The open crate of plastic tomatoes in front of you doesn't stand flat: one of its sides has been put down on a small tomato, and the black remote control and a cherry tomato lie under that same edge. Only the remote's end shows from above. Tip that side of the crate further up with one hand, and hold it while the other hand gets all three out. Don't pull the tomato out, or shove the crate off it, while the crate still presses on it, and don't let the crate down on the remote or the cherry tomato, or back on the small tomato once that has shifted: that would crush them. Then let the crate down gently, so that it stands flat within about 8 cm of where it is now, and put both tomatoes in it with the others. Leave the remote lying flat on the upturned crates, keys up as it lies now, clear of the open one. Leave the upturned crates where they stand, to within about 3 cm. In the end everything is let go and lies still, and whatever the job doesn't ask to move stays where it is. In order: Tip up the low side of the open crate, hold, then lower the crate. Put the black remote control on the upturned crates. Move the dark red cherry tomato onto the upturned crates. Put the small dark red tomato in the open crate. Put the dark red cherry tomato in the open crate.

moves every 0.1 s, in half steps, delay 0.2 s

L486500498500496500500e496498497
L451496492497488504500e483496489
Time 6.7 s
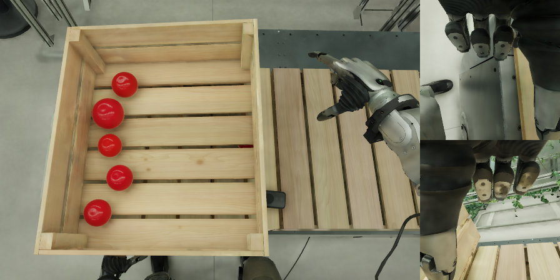C573 R554630315461592509517517403093e577594243 L458724246572551547432564535093e456647208

L401486487495476505500e466490474
L353468485497464508500e447482461
L332448484501458506500e440472458
L319422492505458505500e432462457
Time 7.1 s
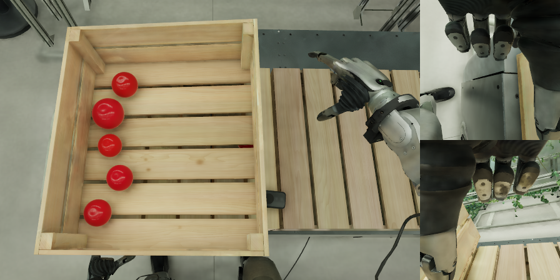C573 R554630315461592509517517403093e577594243 L447722244566554552427563527093e452645206

L327398503512464502500e432454459
L350380517516472499500e435448464
L378372530521482497500e442446471
L411376539521490497500e451448478
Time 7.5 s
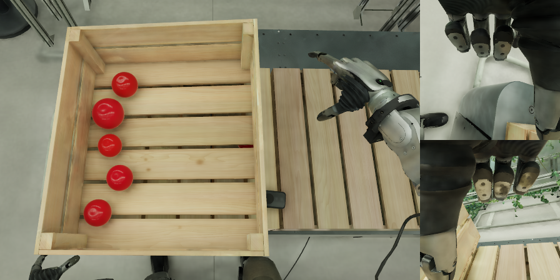C573 R554630315461592509517517403093e577594243 L417709242551555566421560512093e440639199

L446396536517498495500e464458484
L467424529513500496500e477470490
L481458517508500499500e488484496
L487478508
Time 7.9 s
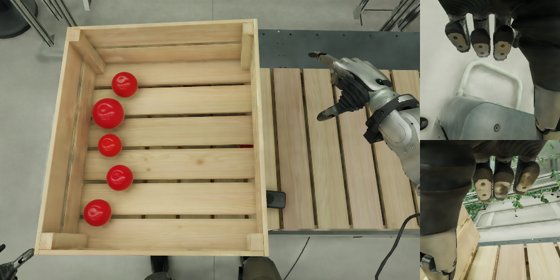C573 R554630315461592509517517403093e577594243 L403691246549547573422561513093e433631195

L487486504
L487488504
L488490502
L488490500
